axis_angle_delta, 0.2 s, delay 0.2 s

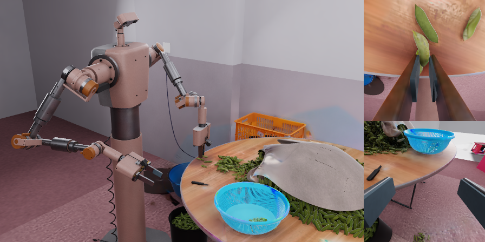R 368 -429 97, 93 -2 -36, -1 -100 3, 78. L 447 -13 35, 1 -4 -100, -11 -99 4, 11. Camera 941 -1681 859, -32 88 -34, 94 34 0

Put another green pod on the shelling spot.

right position: -0.1 0.0 -0.2
left position: -3.1 -1.7 -0.4; rotation: -0.45 0.00 -0.89 3.4; gripper: 0.9
